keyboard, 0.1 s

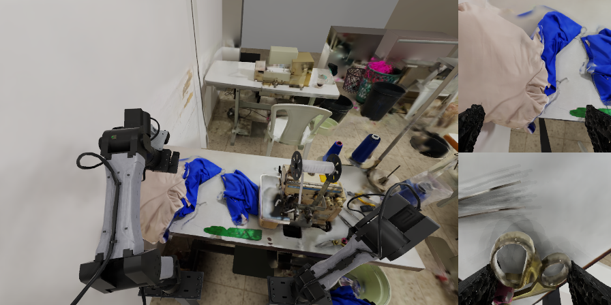R 519 801 266, -18 98 -2, 35 4 -94, 62. L -215 493 414, 1 87 49, 100 3 -6, 94. Camera 817, 1 72 69, 100 -2 0

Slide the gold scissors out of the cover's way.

R> x7
